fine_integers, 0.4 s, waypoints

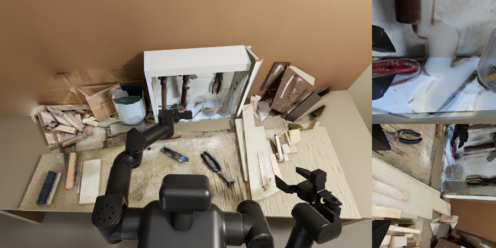R 269 -453 236, 76 31 -57, 37 -93 -2, 108. L 767 69 36, 80 -3 -60, -60 -7 -80, 37. Camera -119 -9 1181, 56 1 -83, 3 -100 1
26878,-45321,23589,-25850,-4821,-13380,10780,76686,6853,3555,-17313,16318,-8967,3700

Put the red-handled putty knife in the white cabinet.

26878,-45321,23589,-25850,-4821,-13380,10780,77049,6961,3399,-17160,16164,-9131,3632
